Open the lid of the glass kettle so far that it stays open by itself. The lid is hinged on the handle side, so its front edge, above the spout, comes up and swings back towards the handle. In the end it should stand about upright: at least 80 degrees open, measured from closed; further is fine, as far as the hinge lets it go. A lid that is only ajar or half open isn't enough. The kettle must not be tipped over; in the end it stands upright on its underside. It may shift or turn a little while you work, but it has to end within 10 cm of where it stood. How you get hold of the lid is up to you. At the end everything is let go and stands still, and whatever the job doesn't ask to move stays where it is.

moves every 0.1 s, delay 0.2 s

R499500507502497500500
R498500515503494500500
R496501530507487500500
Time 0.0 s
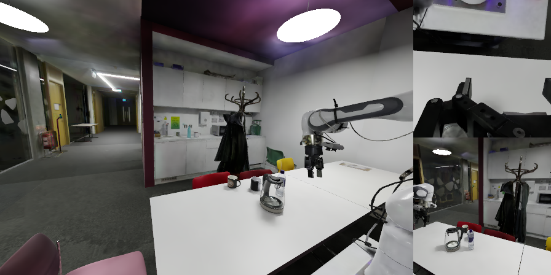C509 R637572412500596471413486453087e689488326

R494502543510482499500
R495501537508485499500
R493502540508483499500
R493504545509480499500
R494502538508484499500
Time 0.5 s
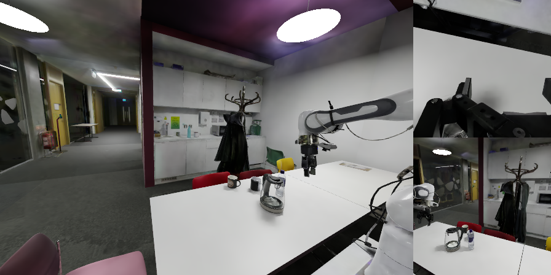C509 R636573421503598479421490440087e688487330

R493504541508482499500
R492505545509480500500
R494503537508484500500
R493505540508482500500
R492507544510480500500
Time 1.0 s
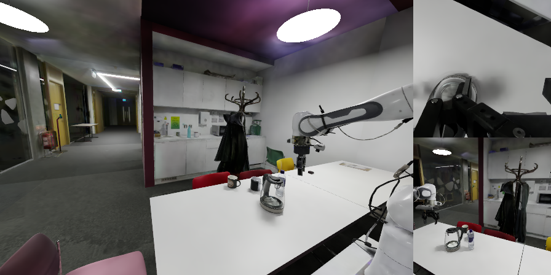C509 R633576434507599491435498424087e685485337

R490509549512477499500
R489511551512476499500
R488513550512475499500
R488514550512474499500
R489516548512474499500
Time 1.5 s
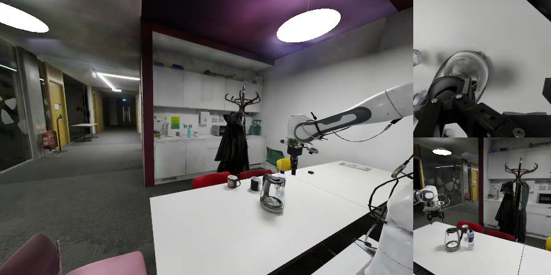C509 R630579449508599506456509411087e682483343

R489517546512475500500
R492512533509482500500
R493513528508483500500
R494511524508484500500
R494511523509484500500
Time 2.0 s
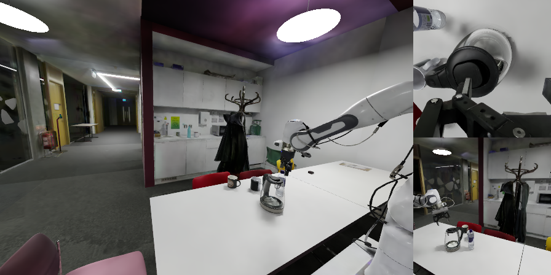C509 R626586464504598521482522404087e677483352

R496508517507488500500
R497508514506489500500
R497507513505490500500
R497506512505491500500
R497506511505491500500
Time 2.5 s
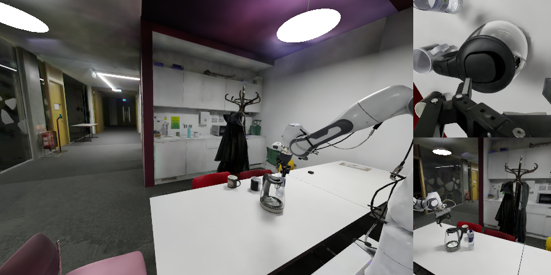C509 R624590470501596529497529404087e675483356

R498505510505492500500
R498505510505492500500
R498506509504492500500
R499505508504494500500
R500503506503495500500
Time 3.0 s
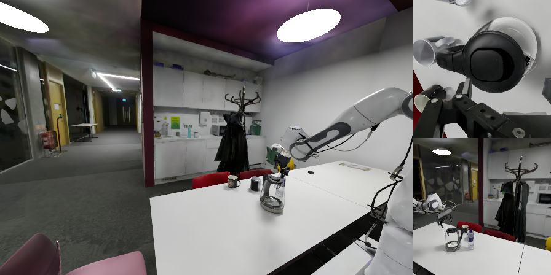C509 R622592473498594533505533406087e674483358

R500500505502497500500
R500499504502497500500
R500498504502498501500
R500497504502498501500
R501498502
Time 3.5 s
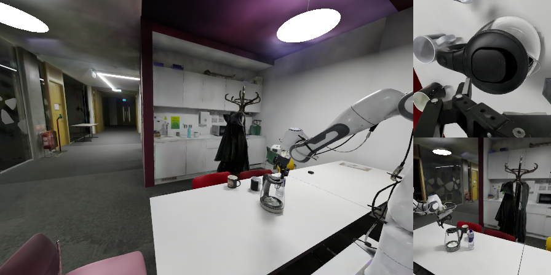C509 R622594474498594534508534406087e674483359

hold
hold
hold
hold
R502504501
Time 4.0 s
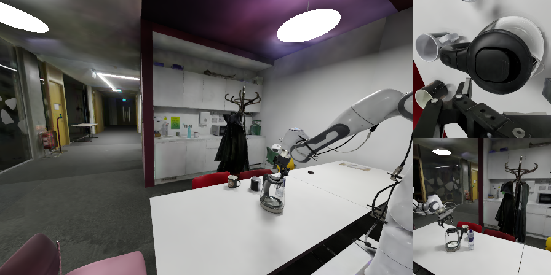C509 R622593475497593535509535407087e674483360

R503509503
R504519505
R504525507
R503524507
R502522507500500499500
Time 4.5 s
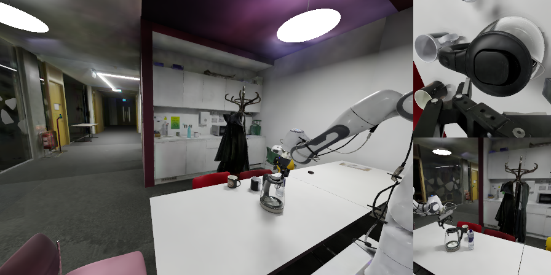C509 R623596475496593536509536407087e673483361

R501519507
R501515507
R501513507
R502511508
R502508507
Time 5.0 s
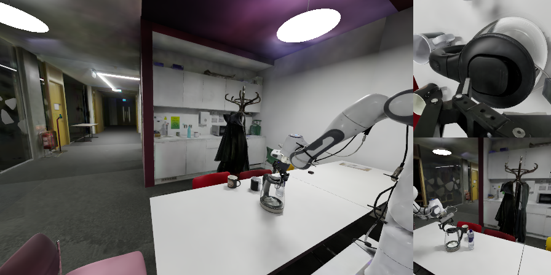C509 R623603476496593536511536407087e671484365

R501507509
R501507510
R501507512
R500506513
R500504513
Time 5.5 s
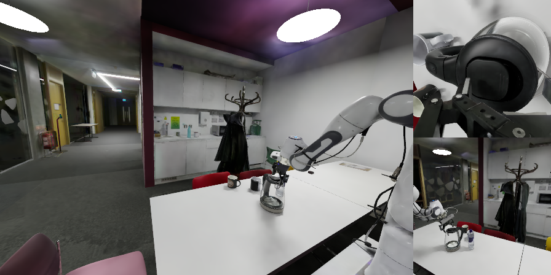C509 R623605477496593536511536407087e669484368

R500503511
R500502509
R500502508
R500502508
R500502508
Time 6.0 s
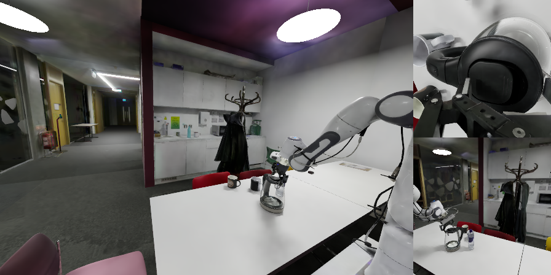C509 R623606478496593536511536407087e668484369

R500502507
R499501505
R499501502
hold
hold
hold
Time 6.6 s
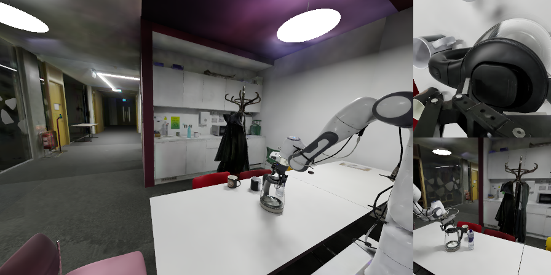C509 R623607480496593536510536407087e668485370

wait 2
R500496501
R500493500
R500488500
R500483500
R500477501
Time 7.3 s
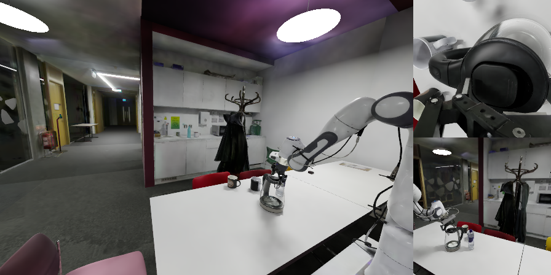C509 R623607481496593536509536407087e667485371

R500471501
R500465502
R500462502
R500458505
R500457508498497500500
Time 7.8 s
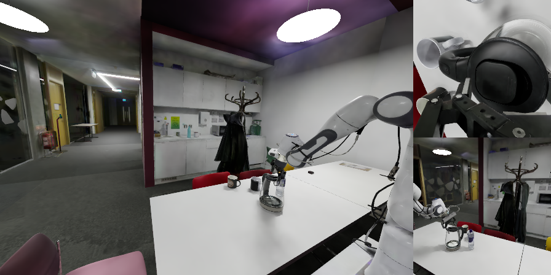C509 R623601484498593537508537407087e668484370

R499459512498497500500
R498461516498497501500
R497466519498497501500
R498470522497497500500
R498477525497498500500
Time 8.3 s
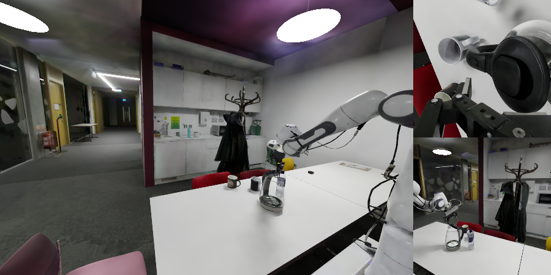C509 R622587491497593538508538408087e669484368

R497484526497498500500
R497490522497498500500
R497494518497497500500
R498497514497497500500
R498498510496497500500
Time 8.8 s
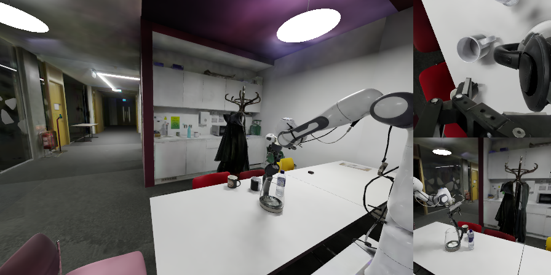C509 R621578501497592538507539408087e667485372

R499500507496497500500
R499500505496497500500
R499500503496498500500
R499500502496498500500
R499500502497497500500
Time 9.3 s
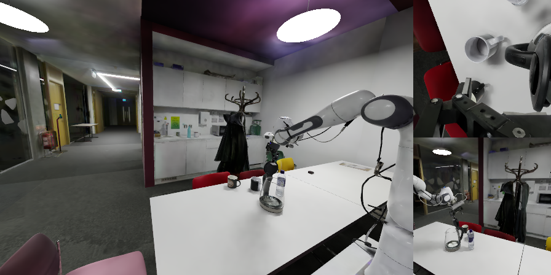C509 R621576507497592538508538408087e665486376

R499500499497497500500
R500500496497497500500
R500500494496497500500
R500500492496497500500
R500500492496497500500
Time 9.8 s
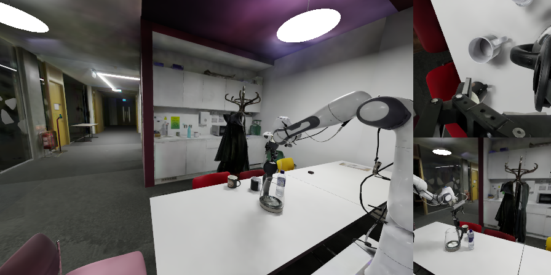C509 R620576510497592538508539408087e663487378

R500500491497497500500
R500499493498498501500
R499498494
R499498495
R499498495
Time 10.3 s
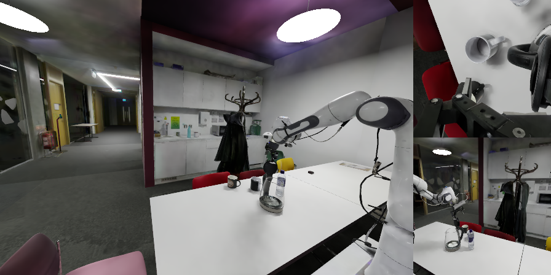C509 R620577509497593536509536407087e663487378

R500497496
R501497497
R501498497
R501500497
R501501497
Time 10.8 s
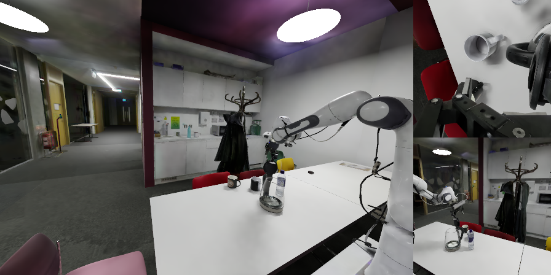C509 R620576509496593536510536407087e663487378

R501502498
R500502499
hold
hold
hold
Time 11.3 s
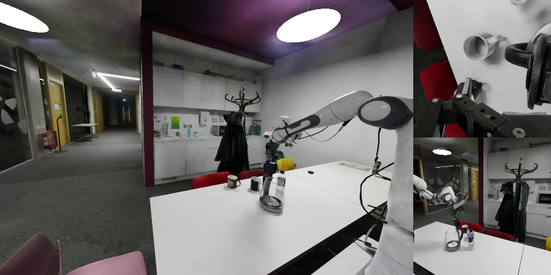C509 R620576508496593535510536407087e664487377

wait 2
R500496498
R500493496
R501483491
R501474486
R502467483
R503463482
R504468485
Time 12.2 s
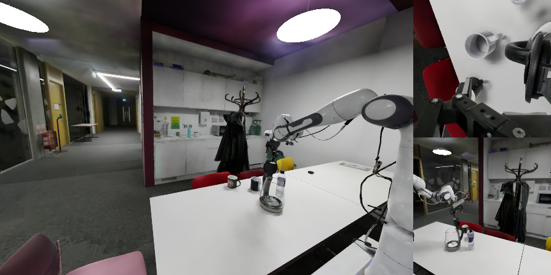C509 R620572506495593536510537407087e665486375

R504476489
R503487495
R502495498499501497500
R501500500499501497500
R501501501499501497500
